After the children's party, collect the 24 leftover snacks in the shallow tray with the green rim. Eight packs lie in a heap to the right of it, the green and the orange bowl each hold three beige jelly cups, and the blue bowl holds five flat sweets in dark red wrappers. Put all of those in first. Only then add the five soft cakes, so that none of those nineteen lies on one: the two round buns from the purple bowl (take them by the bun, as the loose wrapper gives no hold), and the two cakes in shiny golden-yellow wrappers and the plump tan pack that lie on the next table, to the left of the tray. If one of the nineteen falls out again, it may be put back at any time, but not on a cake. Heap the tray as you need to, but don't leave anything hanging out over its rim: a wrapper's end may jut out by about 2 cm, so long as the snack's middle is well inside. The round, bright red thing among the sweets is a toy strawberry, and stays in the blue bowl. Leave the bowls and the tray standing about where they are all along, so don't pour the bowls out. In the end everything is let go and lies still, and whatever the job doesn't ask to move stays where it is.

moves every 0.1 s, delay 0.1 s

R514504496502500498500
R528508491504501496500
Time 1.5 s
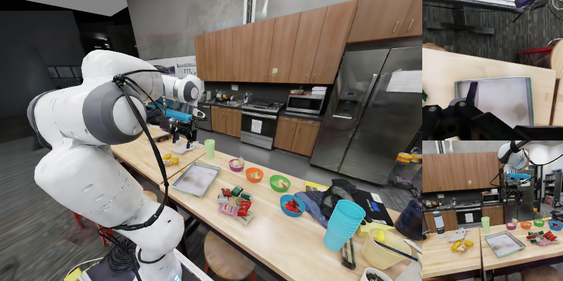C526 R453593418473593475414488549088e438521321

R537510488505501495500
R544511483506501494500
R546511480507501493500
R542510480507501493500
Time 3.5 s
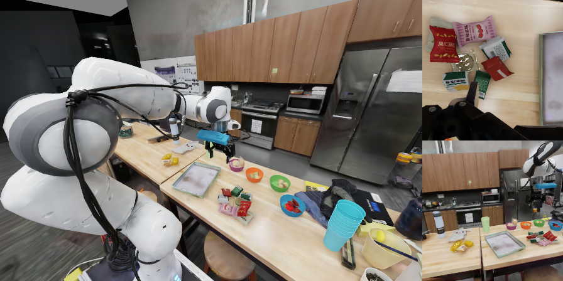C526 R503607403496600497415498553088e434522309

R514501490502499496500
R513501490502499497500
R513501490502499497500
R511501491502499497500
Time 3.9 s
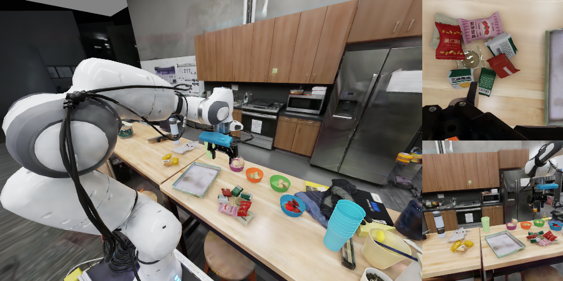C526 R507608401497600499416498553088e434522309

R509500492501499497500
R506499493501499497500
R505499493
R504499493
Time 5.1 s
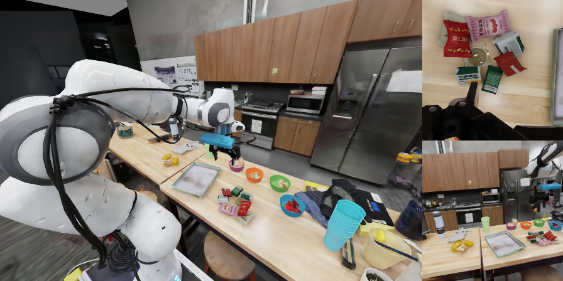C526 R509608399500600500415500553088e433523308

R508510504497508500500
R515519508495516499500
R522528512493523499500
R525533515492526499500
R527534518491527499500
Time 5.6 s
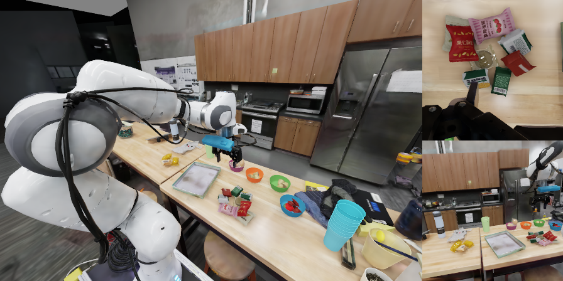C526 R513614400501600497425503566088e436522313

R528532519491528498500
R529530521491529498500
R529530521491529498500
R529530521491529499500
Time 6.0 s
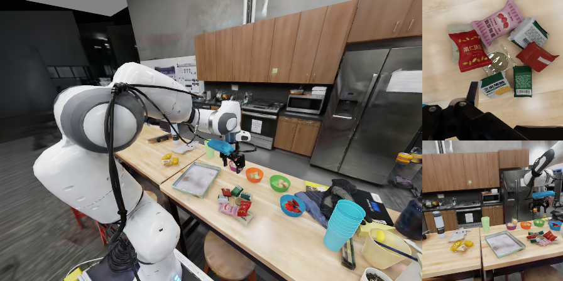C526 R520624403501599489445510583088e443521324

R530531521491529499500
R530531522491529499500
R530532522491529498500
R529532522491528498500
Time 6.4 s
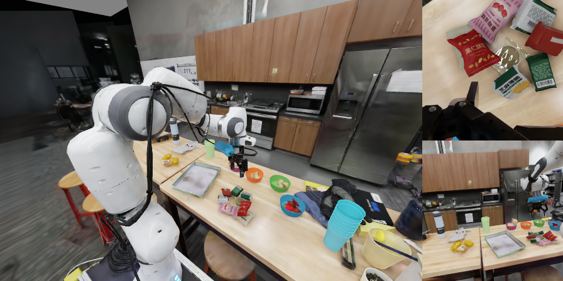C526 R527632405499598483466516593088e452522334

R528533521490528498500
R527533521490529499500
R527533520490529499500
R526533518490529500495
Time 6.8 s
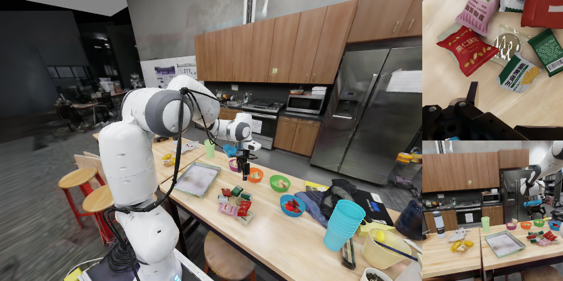C526 R534641410496597477492523597088e462526345

R526533516489529500495
R524534514489529500495
R521536514490530500500
R512538508490529500500
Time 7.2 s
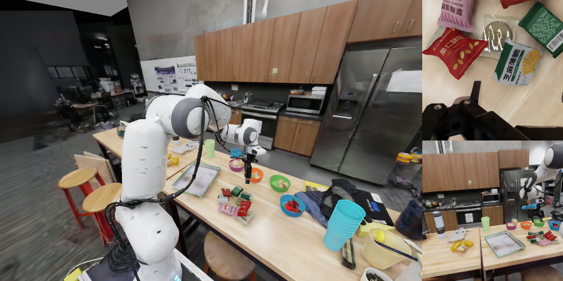C526 R542651412491595472519530594083e472532355

R503540503491528501500
R495542498493520502500
R490543495495513502500
R489539496497508501500
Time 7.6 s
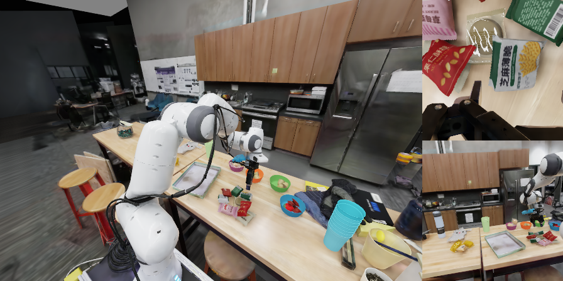C526 R545664410485593467539537584082e479539362

R489535497499506501500
R489528497499505501500
R490522498500504501500
R491514500500504501500
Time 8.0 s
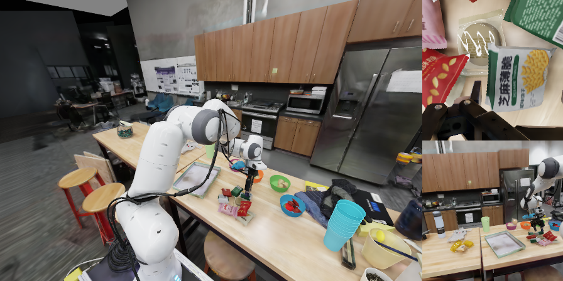C526 R543673408484593466540538584082e481541364

R492509502500504501500
R493505504500504501500
R493504504500504500500
R493504504500504500500
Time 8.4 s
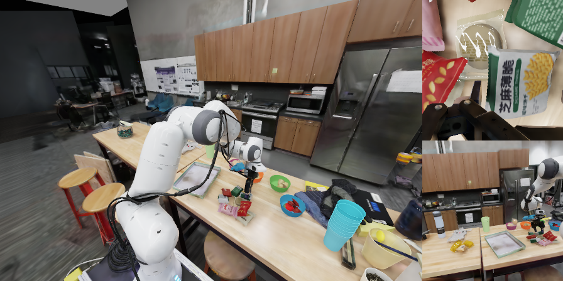C526 R543674407484593466540537584082e481542364

R493504504500504501500
R494503504500503501460
R496502503499502500460
R498502502499501500460
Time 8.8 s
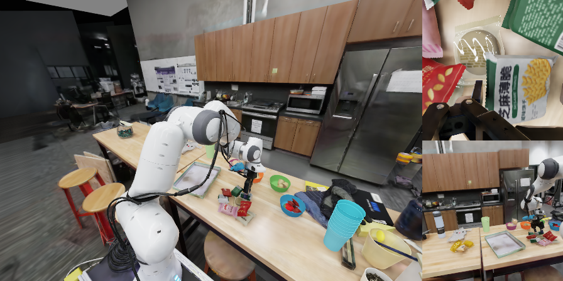C526 R542675408483593467542537583075e481542364

R499501501499501500460
R500501500500500500460
R500501500500500500460
R500500500500500500460
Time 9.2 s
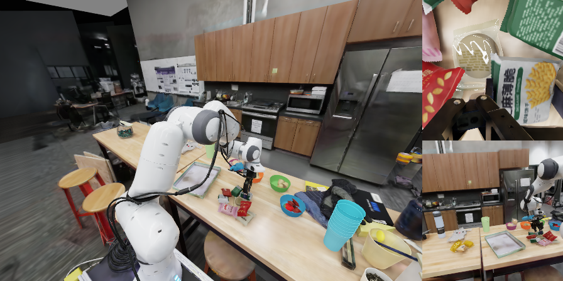C526 R541675408483593467543537582060e481542365

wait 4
R500493499
R499486499
R498465498
R497445497
R497427497
R497417497
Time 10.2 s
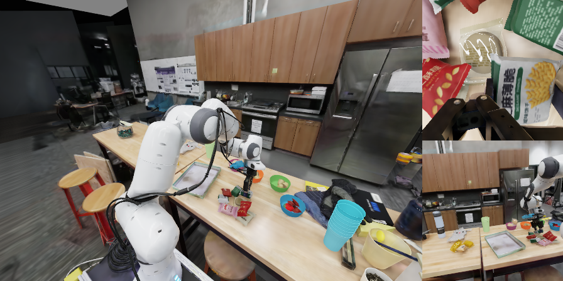C526 R542666409483593467544537582060e478539362

R497436497
R496460496
R497481495
R497493495
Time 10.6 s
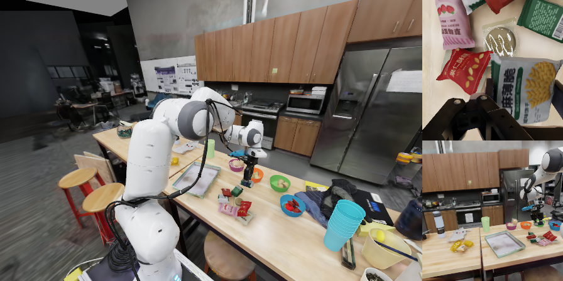C526 R541651409484593468545536582060e474534357

R497496494
R498496495
R498496496
R499496497
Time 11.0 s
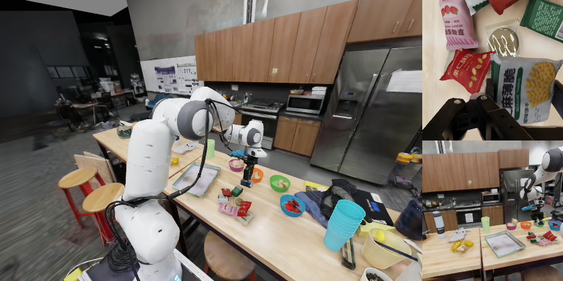C526 R541651408483593467544537582060e474534357

R500496498
R500496499
R500497499
R500497499
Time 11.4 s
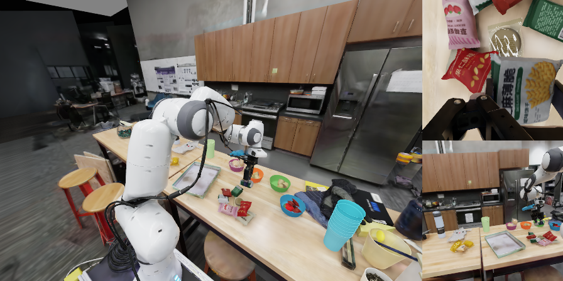C526 R541651408482593467543538582060e474534357

hold
hold
hold
hold
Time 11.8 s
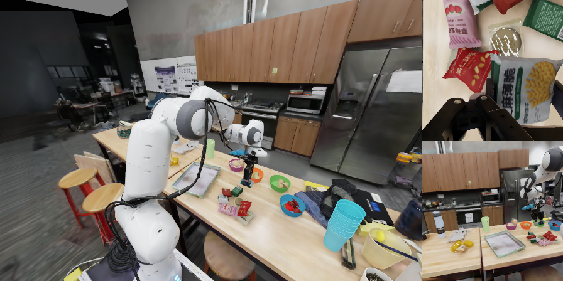C526 R541650408483593467543537582060e473533357

hold
R487501503501493501490
R473501507503486501490
R462500511505480501490
R456500514507478501490
R455499514507477500490
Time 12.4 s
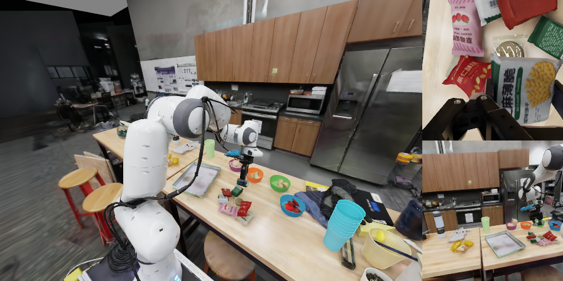C526 R533651410484593467531537588060e470532356

R457499512508476500490
R458500512508476500490
R458500511508476500490
R459500512508476500490
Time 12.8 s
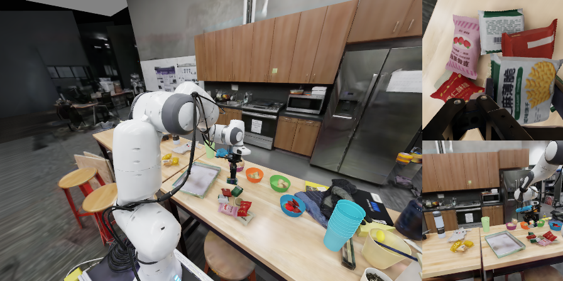C526 R519650414489594469508532594060e463528351

R459500512508476500490
R459500513508476500490
R459500513509477500490
R459499514509477500490
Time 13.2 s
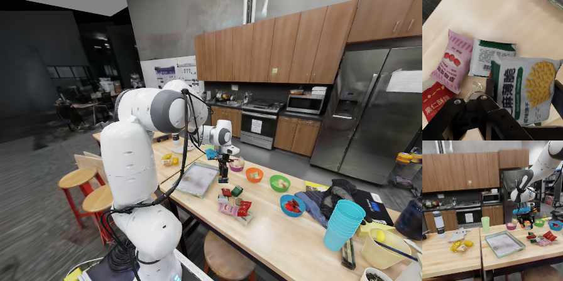C526 R504651418495596473481525595060e456525347

R458499514509477501490
R457498515509477501490
R456498516509477502490
R455499517509478502490
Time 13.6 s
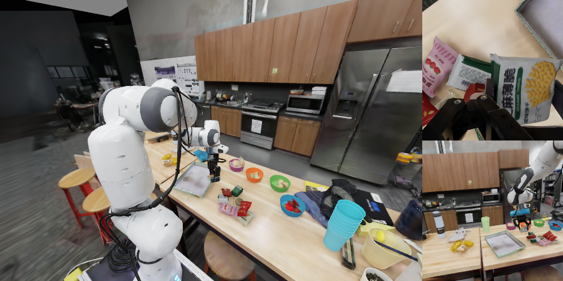C526 R491651422500598479458519589060e451523343

R455499517509478502490
R455499517509478503490
R455498517509478503490
R456501517509478503490
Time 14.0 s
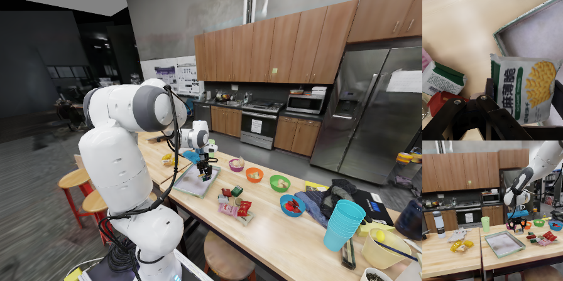C526 R478651426501599485437513577060e447522340

R457503518509478503490
R460513517509478503490
R463521516509478503490
R471531513509478503490
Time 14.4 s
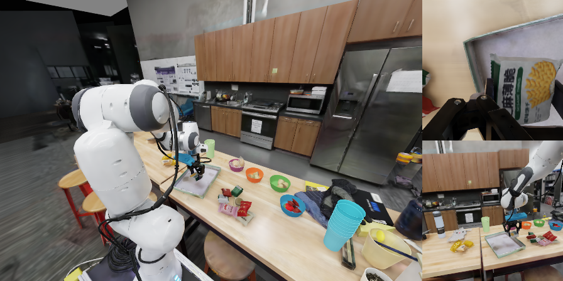C526 R467653429502600491422507563060e445522339

R478538512509478503490
R486545511507483503490
R491549511505489503490
R495545511503495502490
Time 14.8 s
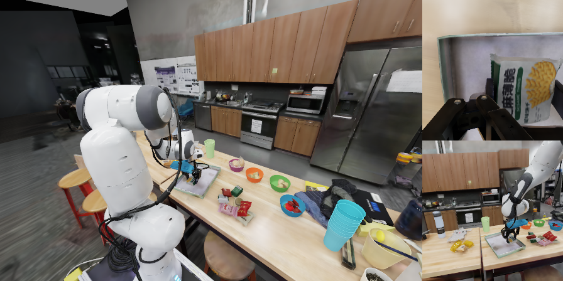C526 R460663430502600498411502545060e446522342

R497541512502498502490
R499531512
R501524512
R503514513502501500514
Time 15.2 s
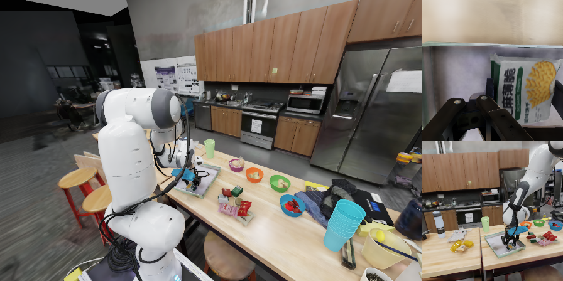C526 R458675429499600498409500541060e449525351

R504508513502501499512
R504504514502501499512
R503502514503502500507
R502502514503502500500
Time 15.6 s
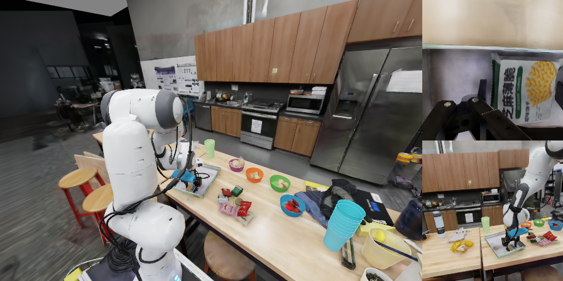C526 R459676429500600498408501540072e450526353

R502502514502503500500
R502503511
R502503508
R502503505
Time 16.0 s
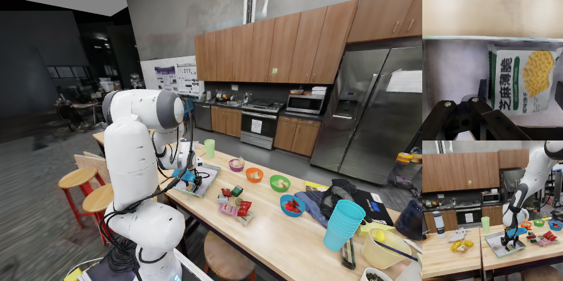C526 R459676432500600500409500542072e450526354

R501502502
hold
R500478499
R499456499
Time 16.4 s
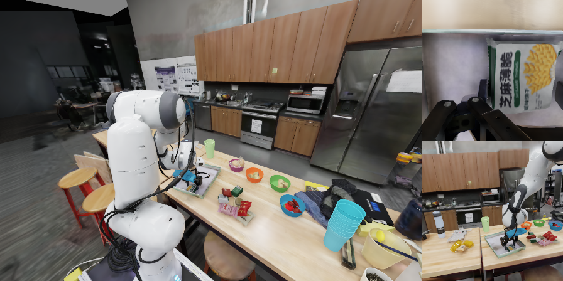C526 R460677433500600500410500543072e450526354

R504437496500502500500
R507425492500504500500
R521428486500505501500
R533436482499506501500
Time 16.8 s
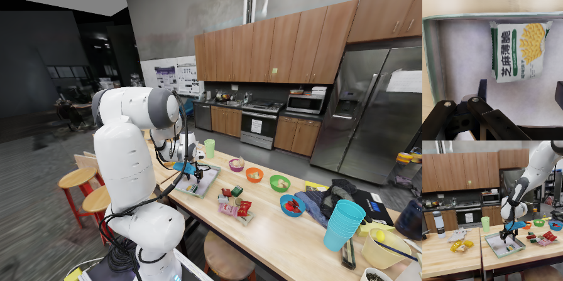C526 R464661435501600501412501548072e447523345

R541455480499507502500
R544471481499506502500
R538482483499505503500
R536488485499505503495
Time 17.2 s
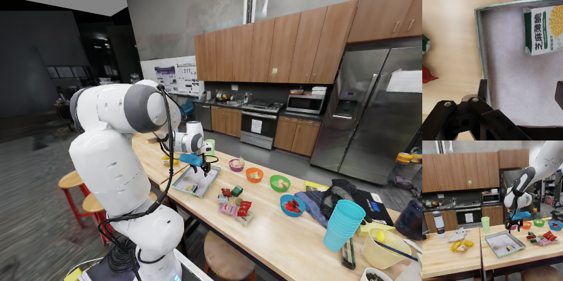C526 R479650431503600501417502555072e445521336

R536488486499505503495
R535488487499504503500
R537487488498504503500
R538488488498504503500
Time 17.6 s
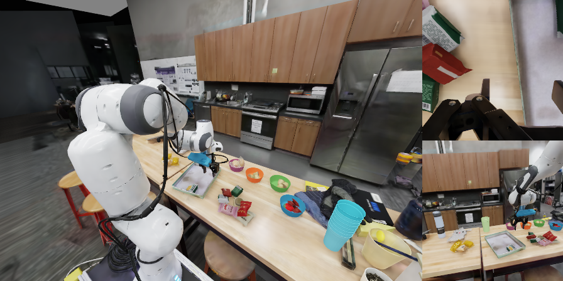C526 R490648428503600501421501561066e447521335

R537489490498503503500
R538490490499503503500
R539491491499503503500
R537492491498503503500
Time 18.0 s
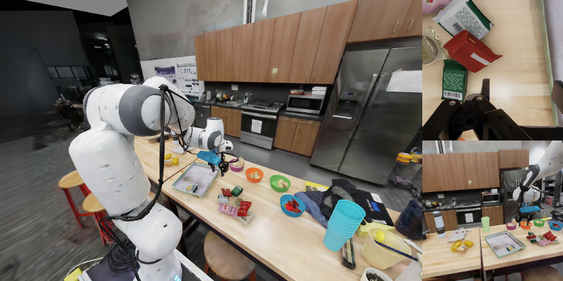C526 R503645425503600501425501566066e449521335

R538493491498504503495
R538494492498504503495
R535495493498503503500
R525496495498501503500
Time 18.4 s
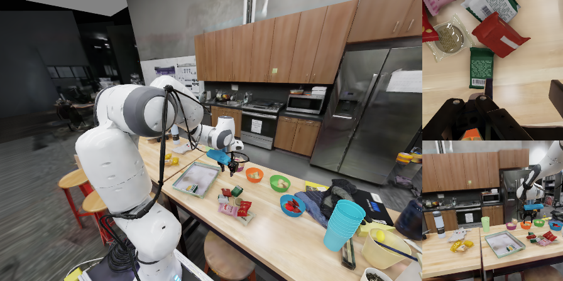C526 R517643423502600501430501572061e452522337

R519501497498500503500
R514505498499499503500
R511507497499499503500
R509506497
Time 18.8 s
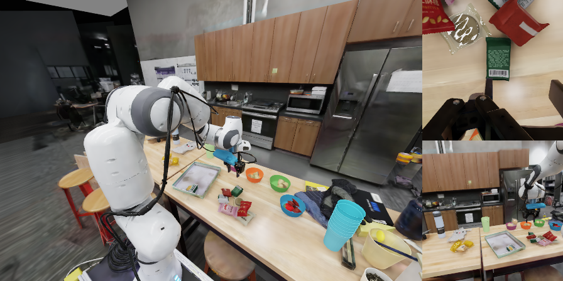C526 R525644421502600500433501574061e456523340

R508505499
R506503500500499502500
R505503501
R505503501
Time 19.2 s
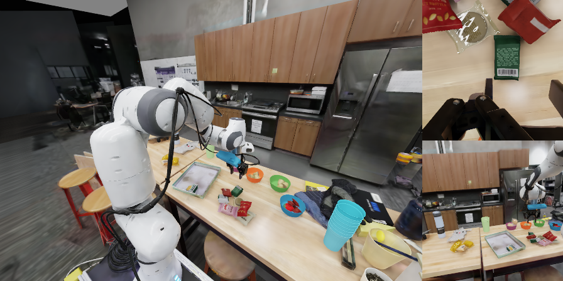C526 R528646420501600499434501575061e458524342

R505503501
R504502501
R502501502
R500500503
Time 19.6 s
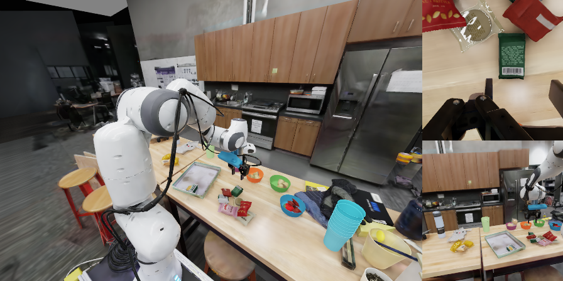C526 R530647419501600499435502576061e459524343

R498499503
R497499503501498501500
R497499502501498501500
R497499502
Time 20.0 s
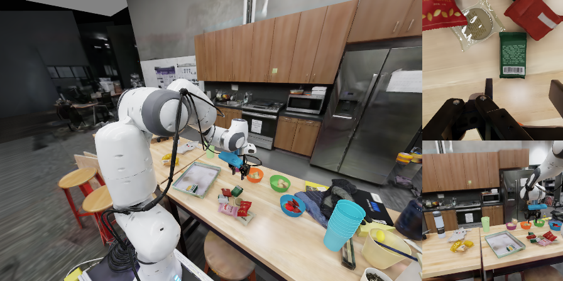C526 R530647419501600499434502575061e459524343

R497499502
R497499502
R497499502
R498499501
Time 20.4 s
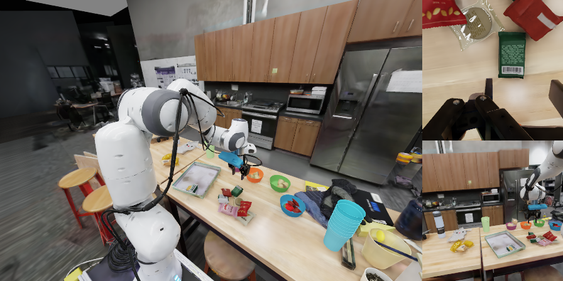C526 R530647420501600499433501575061e459524343

R498499501
hold
hold
hold
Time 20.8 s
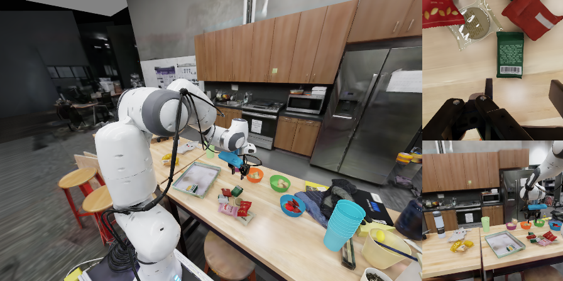C526 R530647420500600500433500575061e459524343

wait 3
R500511499
R499524499500499500500
R499535499
R499544498
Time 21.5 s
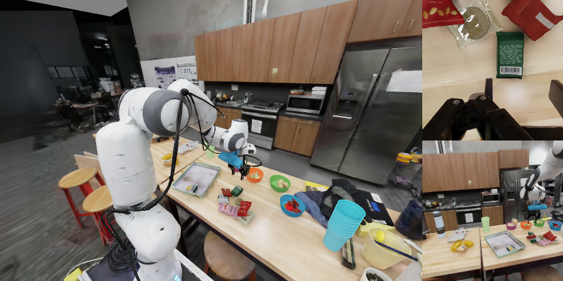C526 R530650420500600500433500575061e460525345

R499548498500498500500
R500548499
R500547499
R500546499
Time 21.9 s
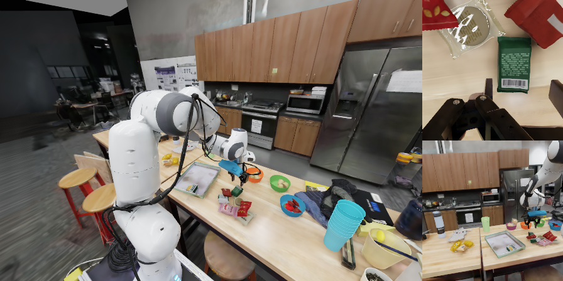C526 R530663420500600500433500574061e465528350

R499542499
R499538499
R499531500
R498525500
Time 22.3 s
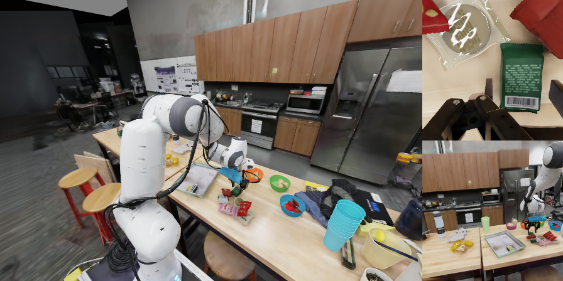C526 R530674420500600499433501574061e469531356

R498517500
R498510501
R498506501
R498504501
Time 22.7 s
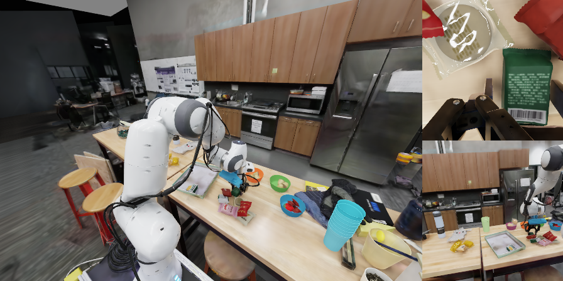C526 R530677419500600499433501574061e471533358

R498503501
R498503501
R498503501501499501460
R498503501500499501460
R498503500500500500460
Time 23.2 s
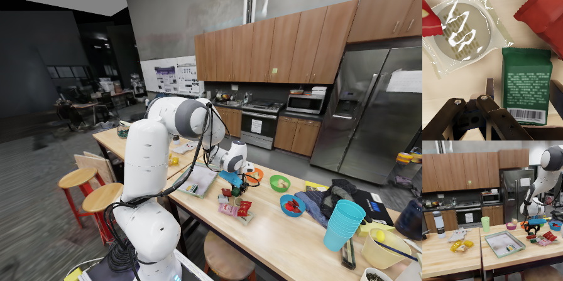C526 R530677420500600500432500573049e471533358

R499501500500500500460
R500501499500500500460
R500501499500500500460
R500501498500500500460
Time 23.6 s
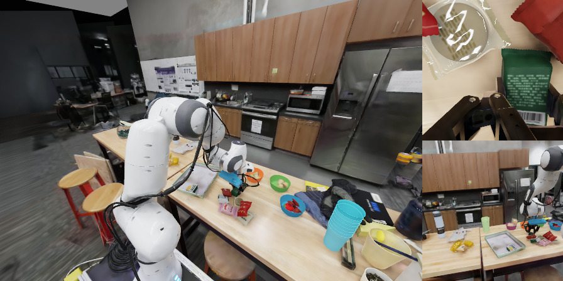C526 R529677420500600500432500573040e471533358

hold
hold
hold
hold
